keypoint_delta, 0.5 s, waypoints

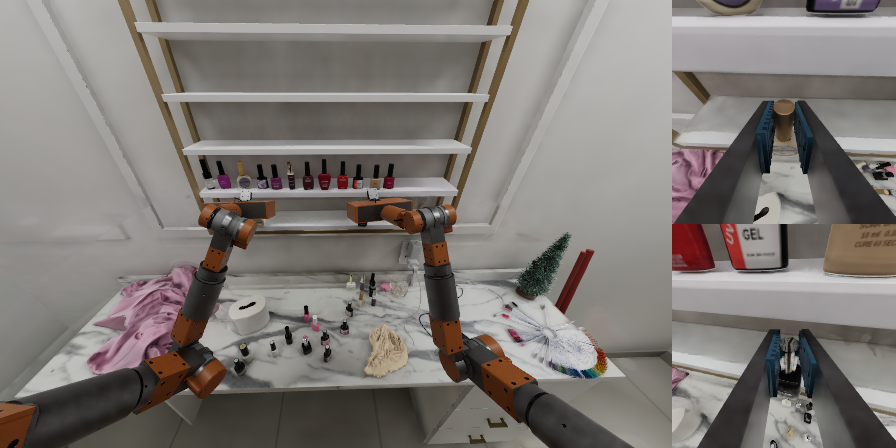R 94 334 629, -21 34 92, 98 1 22, 15. L -259 338 612, -7 43 90, 100 0 8, 15. Base. Camera 811, 0 55 84, 100 0 0

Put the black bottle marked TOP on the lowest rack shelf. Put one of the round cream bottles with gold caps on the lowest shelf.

R498506519515498503490498498 L500506519486498499513499501 B500500500
